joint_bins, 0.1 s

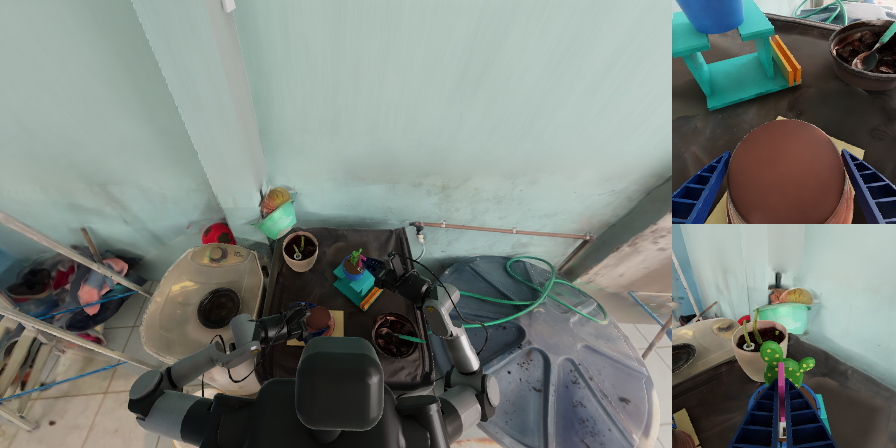R joints -28 -50 -8 -120 97 -54 73, 485 -120 264, 65 74 -18, 76 -65 2, 5. L joints -18 68 -24 -139 -114 -37 -85, 343 45 89, 42 -77 -47, -88 -47 -2, 96. Camera -51 -15 1063, 67 0 -75, 2 -100 1

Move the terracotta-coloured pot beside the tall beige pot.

128 128 128 128 128 128 128 0 129 126 131 129 119 124 116 136
